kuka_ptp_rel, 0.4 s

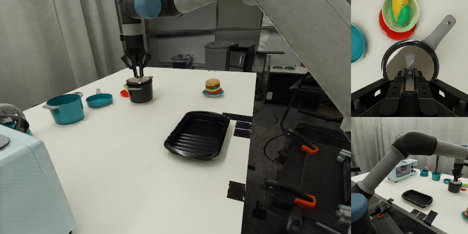R joints -195 -43 53 -101 -90 17, 804 -80 122, 0 0 -100, -53 -85 0, 12. Camera 182 490 336, 54 -71 -46, -81 -59 -4

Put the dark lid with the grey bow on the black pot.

PTP_REL {A1 -0.01, A2 0.04, A3 0.20, A4 -0.23, A5 0.00, A6 -0.01}
GRIP(0.0)
